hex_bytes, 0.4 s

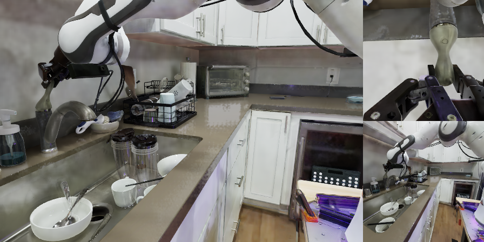R -424 71 774, -68 65 32, -43 -1 -90, 28. Camera 302, 0 24 97, 100 -1 0

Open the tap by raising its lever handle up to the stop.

7BF7F88467FB80780EFF5
